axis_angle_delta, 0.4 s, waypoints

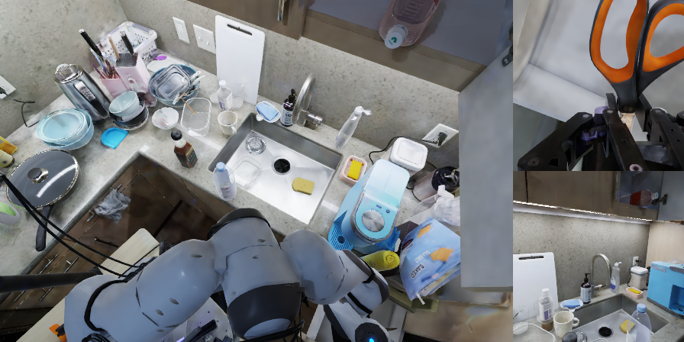R 400 -537 7, 18 -33 -93, 77 64 -8, 24. Camera 247 -162 971, 35 29 -89, 64 -77 1

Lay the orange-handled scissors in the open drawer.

position: -0.7 -0.4 -8.7; rotation: -0.04 -0.03 -1.00 5.4; gripper: 0.0
